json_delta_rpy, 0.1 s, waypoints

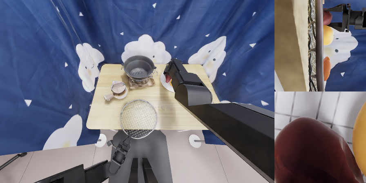R 685 -254 42, 14 -9 -99, -46 -89 1, 52. L 234 73 15, 89 -46 0, -1 0 100, 33. Base. Camera 219 23 638, 48 -1 -88, -2 -100 0

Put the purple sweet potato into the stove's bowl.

{"right": {"position": {"x": -0.1, "y": -0.2, "z": 0.0}, "rotation": {"roll": -0.1, "pitch": 0.1, "yaw": 0.5}, "grip": 0.47}, "left": {"position": {"x": 0.1, "y": 0.0, "z": 0.0}, "rotation": {"roll": -0.1, "pitch": 0.0, "yaw": 0.6}, "grip": 0.34}, "base": {"forward": -0.1, "left": 0.0, "turn_left": 0.0}}
